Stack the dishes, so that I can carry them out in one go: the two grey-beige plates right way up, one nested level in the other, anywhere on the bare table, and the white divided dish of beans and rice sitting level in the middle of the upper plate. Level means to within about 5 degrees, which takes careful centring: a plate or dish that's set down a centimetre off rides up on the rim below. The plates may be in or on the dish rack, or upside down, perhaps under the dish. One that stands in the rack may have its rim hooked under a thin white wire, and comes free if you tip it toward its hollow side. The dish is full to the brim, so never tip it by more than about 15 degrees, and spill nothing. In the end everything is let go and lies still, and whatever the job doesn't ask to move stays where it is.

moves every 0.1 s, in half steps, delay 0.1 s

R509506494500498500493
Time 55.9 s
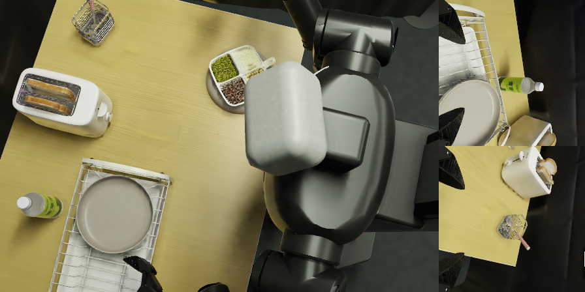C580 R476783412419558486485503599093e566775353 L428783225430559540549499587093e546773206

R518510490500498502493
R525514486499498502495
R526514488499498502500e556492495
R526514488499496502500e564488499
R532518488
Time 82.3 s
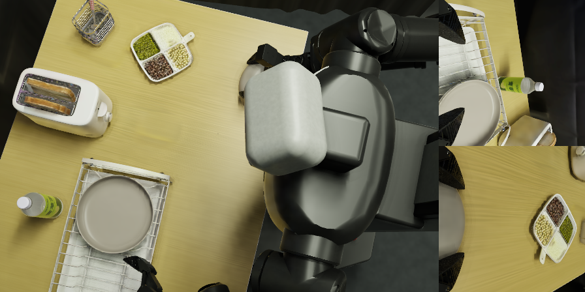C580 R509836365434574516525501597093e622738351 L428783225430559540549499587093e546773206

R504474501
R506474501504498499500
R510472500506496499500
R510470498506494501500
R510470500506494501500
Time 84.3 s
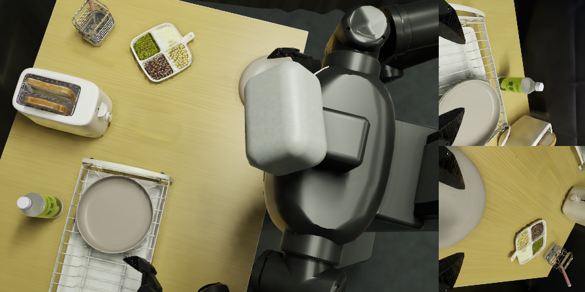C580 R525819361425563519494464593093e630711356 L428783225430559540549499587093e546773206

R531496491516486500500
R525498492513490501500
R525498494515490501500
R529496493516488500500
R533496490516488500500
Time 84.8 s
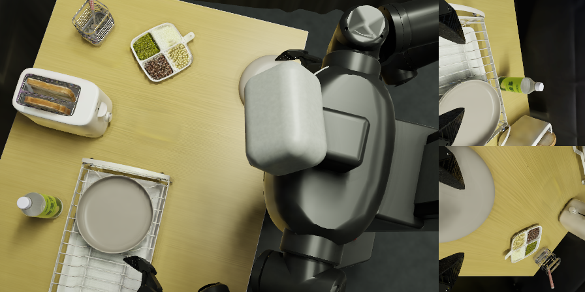C580 R532817360421559520485450585093e630708357 L428783225430559540549499587093e546773206

R525498492513490501500
R525500492515490501500
R527500494519490502500
R531500493518490500500
R523500494512492499500
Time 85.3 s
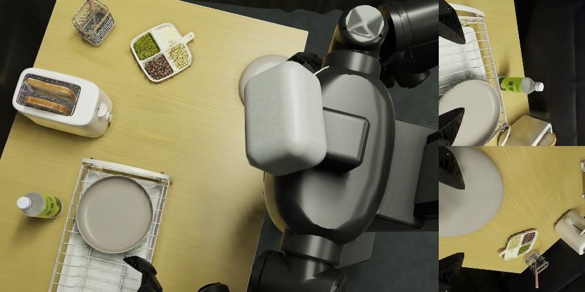C580 R538816358418554521478437575093e631705357 L428783225430559540549499587093e546773206

R523500494515492501500
R527500494519490502500
R533502492518490500500
R525502494515492501500
R523502494515492501492e504500481
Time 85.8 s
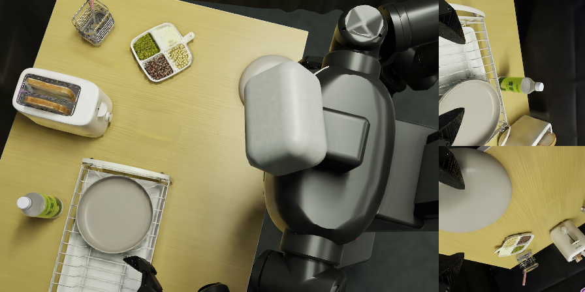C580 R544816356416550521472427562093e631704355 L428783225430559540549499587093e546773206

R525502494518490500492e505500478
R530502495521492501493
R524504496515494501500
R523506494515494501492
R522502497519492502493
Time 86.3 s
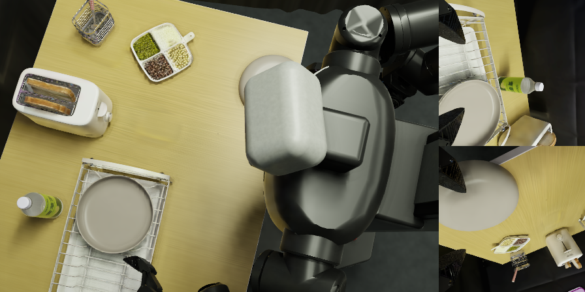C580 R550816355414546522469418548084e632704352 L428783225430559540549499587093e546773206

R527504494518492500494
R521504495516492500500
R519504495515494501492
R518504496513496501492
R518504496513496501494
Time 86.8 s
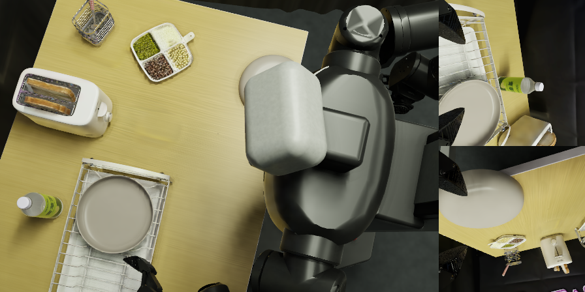C580 R556817353412542522467412533074e632706349 L428783225430559540549499587093e546773206

R516504496513496501500
R514504497511496502500
R512504497508496500500
R508504498506498501500
R508502498506498501492
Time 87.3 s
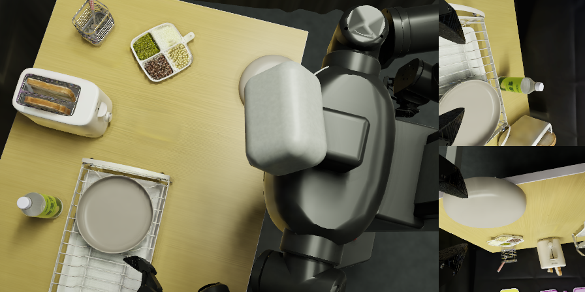C580 R560818352411539522466409524070e632707346 L428783225430559540549499587093e546773206

R508502498508498500492
R508502498508498500493
R507502496506498501500
R508502498506498501500e499508506
R508502498506498501500e499508506
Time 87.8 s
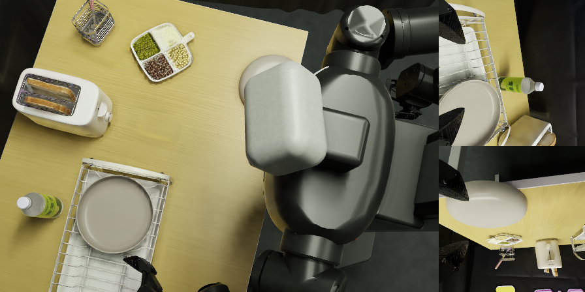C580 R562818352410537523466407517062e632709345 L428783225430559540549499587093e546773206

R507504496504498501500
R507502496506498501500
R508502498508498500500
R508502498506498501500
R508502498506498501500
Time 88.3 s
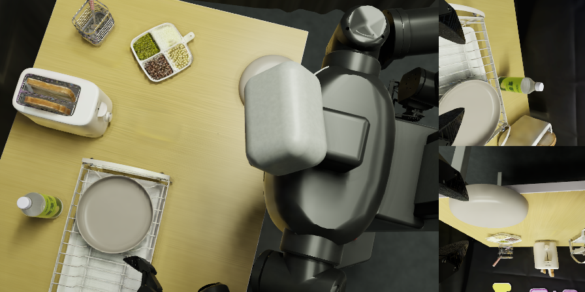C580 R564819351409536523466407511062e632710345 L428783225430559540549499587093e546773206

R506502499
Re498506509
Re498504511
hold
hold
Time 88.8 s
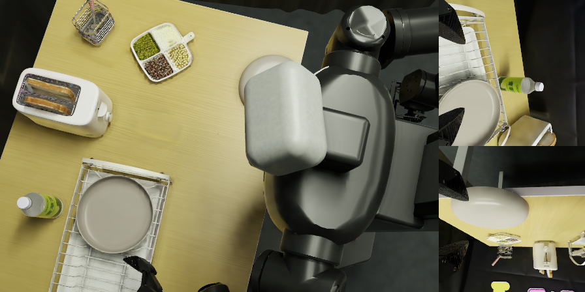C580 R565819351409535523466406509062e632712345 L428783225430559540549499587093e546773206

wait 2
R496510501502500508500
R496522501505500513500
R496532501503500514500
R496532499503500512500
R496528499502500510500
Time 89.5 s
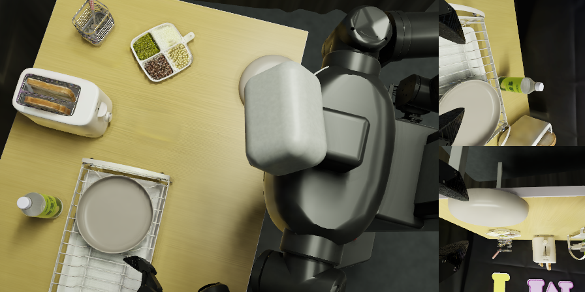C580 R564823351406526524475404506062e630720344 L428783225430559540549499587093e546773206

R497528497503500512500
R498530499503500514500
R496532499503500514500e473564500
R496532499503500514500e471564501
R495528497502500510500
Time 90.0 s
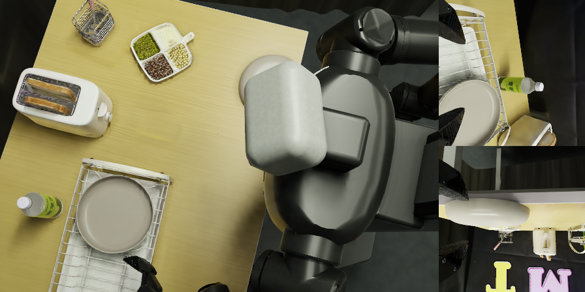C580 R564829351404514525486401503062e626733342 L428783225430559540549499587093e546773206

R486522501
R476512504
R473510506
R473508508
R475506508
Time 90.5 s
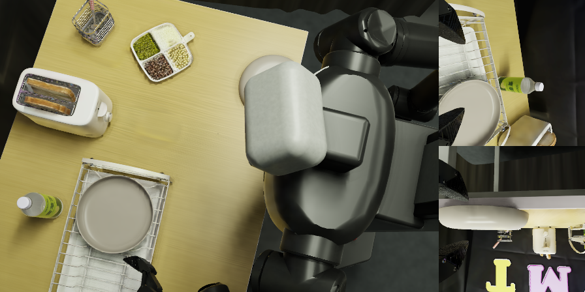C580 R559833352404511525489401503062e622740342 L428783225430559540549499587093e546773206

R475504508
R473504508
R472504511
R483502506
R495488503
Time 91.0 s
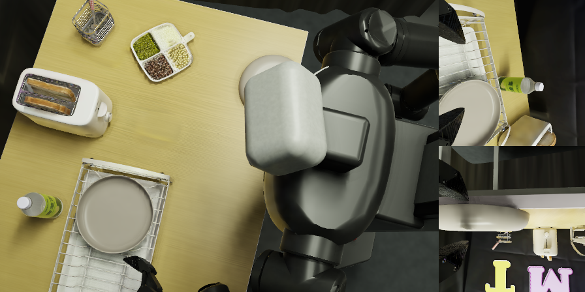C580 R553834354404511525490401503062e622741343 L428783225430559540549499587093e546773206

R502478501e512478516
R506482501e510482516
R503482495500498500492
R501476496500498500492
R502470500500500498494
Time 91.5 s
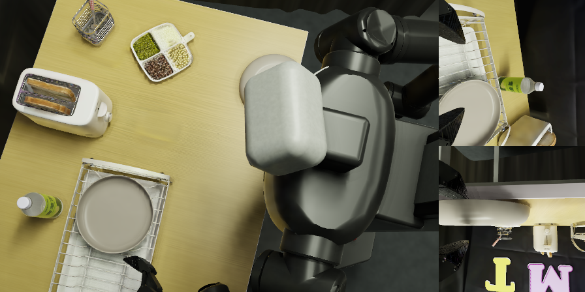C580 R552829354404510525490401503058e624737345 L428783225430559540549499587093e546773206

R502472501
R500474500500500500491
R498474500500498500491
R496472501500498500493
R497470503
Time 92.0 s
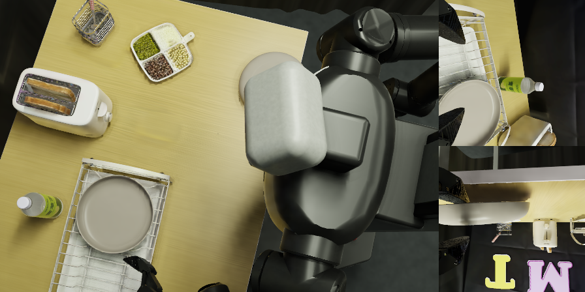C580 R551822354404510525490401503048e627731346 L428783225430559540549499587093e546773206

R496472501
R498472500
R494474501500500498490
R492474502500500498491
R490472502500500500493
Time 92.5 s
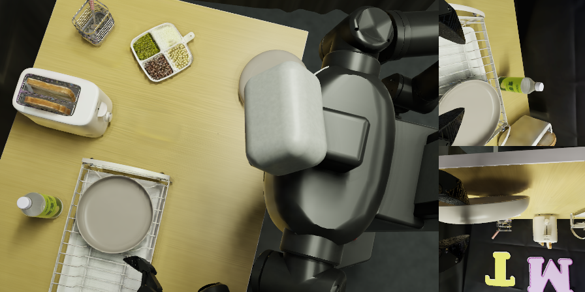C580 R550815355404511525490401503042e629725348 L428783225430559540549499587093e546773206

R490474502
R488474503
R489474505
R493480504
R490482502501500498490
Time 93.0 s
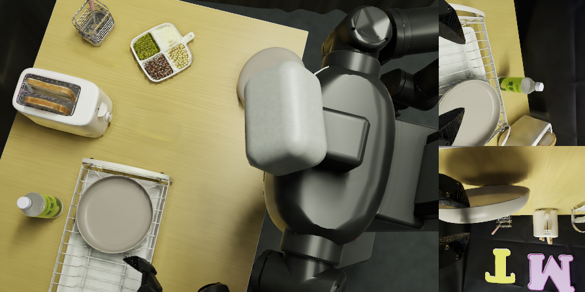C580 R547809355404510525490401503038e630719349 L428783225430559540549499587093e546773206

R486480503501500498490
R484476504500498500493
R484476504
R482478504
R482478504
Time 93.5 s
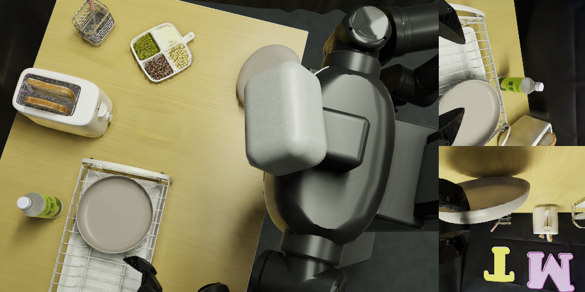C580 R543803356404511524490401503029e631715351 L428783225430559540549499587093e546773206

R486482503
R486484503500500500491
R482484504500500500491
R479482507500500500493
R479482507
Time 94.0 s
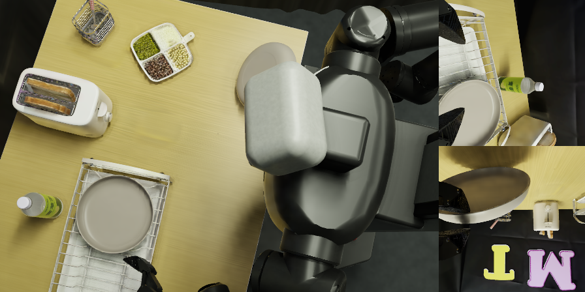C580 R538799358404510525490401503022e631712352 L428783225430559540549499587093e546773206

R479482505
R479482505
R481484505
R479486505501500498494
R477488506501500498494
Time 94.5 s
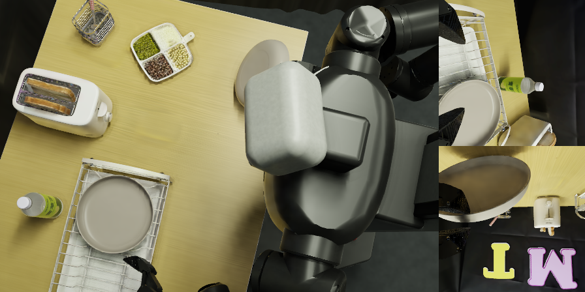C580 R533794359404511525490401503020e631710354 L428783225430559540549499587093e546773206

R475486506500500500495
R475486506
R475486506
R475486506
R482490504
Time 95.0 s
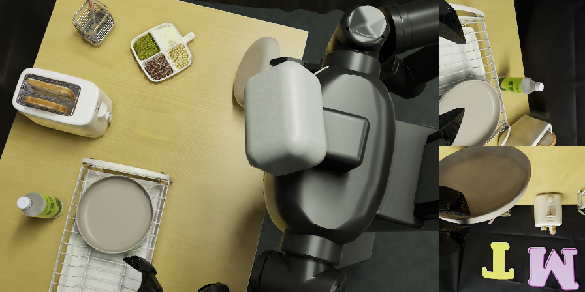C580 R526791361404511525489401503014e631710354 L428783225430559540549499587093e546773206

R483492506500498500495
R477494507500498500495
R473494506
R475494506
R477492506
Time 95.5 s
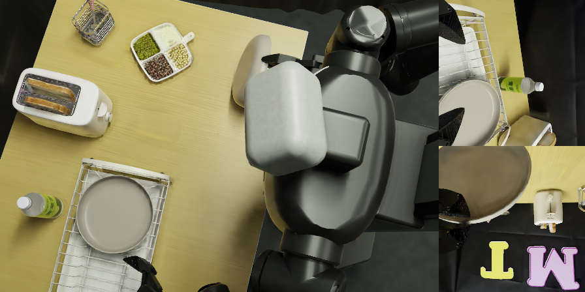C580 R521789362404511524490401503010e630711356 L428783225430559540549499587093e546773206

R484494504
R486496503500500500491
R485500506500500500491
R483500506500500500495
R490494502e503500493
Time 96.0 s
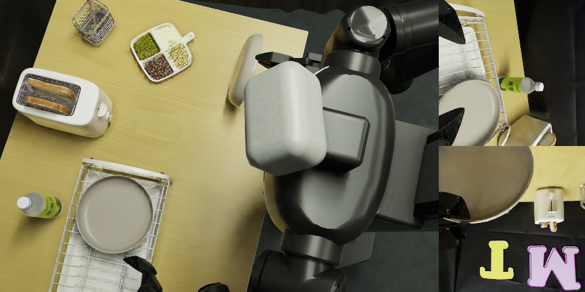C580 R517788363404511524490401503003e630712357 L428783225430559540549499587093e546773206

R496490501
R494484501496502493500
R490480502491502488498
R486472503487500487498
R486474503489500486498
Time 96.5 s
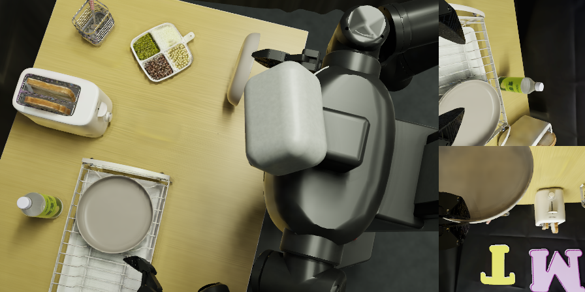C580 R514785364405517525484402508003e630708357 L428783225430559540549499587093e546773206

R492480500494500493498
R498492500
hold
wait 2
R495504503485500495498
R489506507470500493498
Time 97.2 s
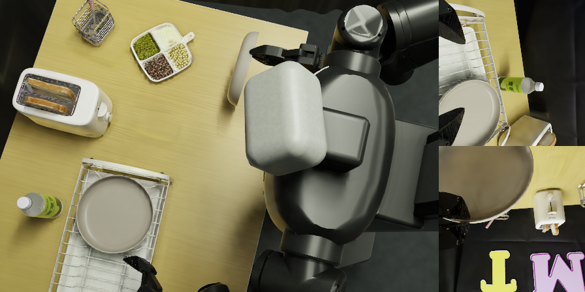C580 R513783364406524524479403514003e630702360 L428783225430559540549499587093e546773206

R485502508466496496498
R485504508468496495498
R484508510468498493498
R483510508466498494498
R485514508468498493498e490496519
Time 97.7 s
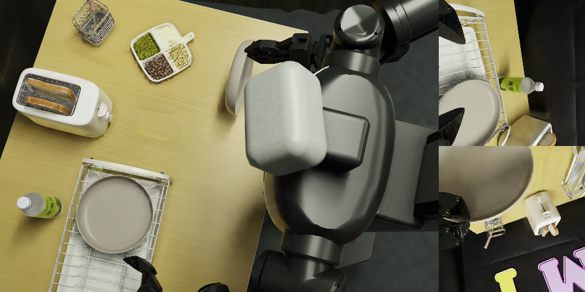C580 R509785366407535514474414544003e626697370 L428783225430559540549499587093e546773206

R486520510469500491498e493504514
R484522512469502491498
R483522506469502491498
R491514504482502494498
R490512502484502493498
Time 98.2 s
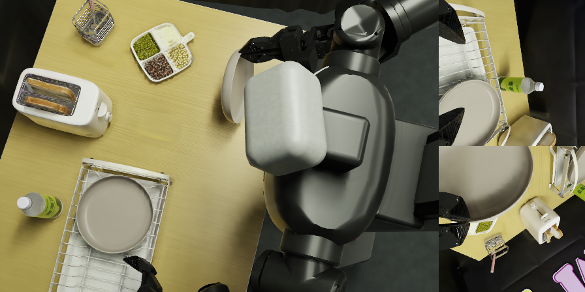C580 R506791367411545503468432566003e623698375 L428783225430559540549499587093e546773206

R488522501477504489498
R488516503482502494498
R488516503482502494498
R490524500477504491498e496524507
R488518501482502492498e497522505
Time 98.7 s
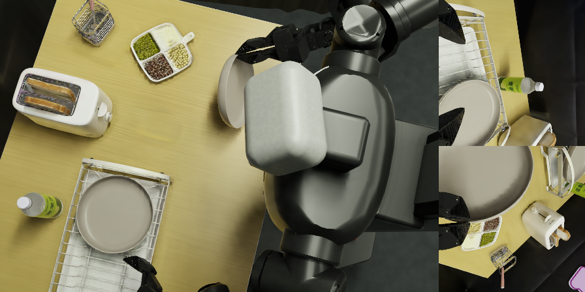C580 R504796367415552497465449579003e621701379 L428783225430559540549499587093e546773206

R488520503482504492498
R488522501477506489498
R489520498481506490498
R489518498484506492498
R490524494479508489498
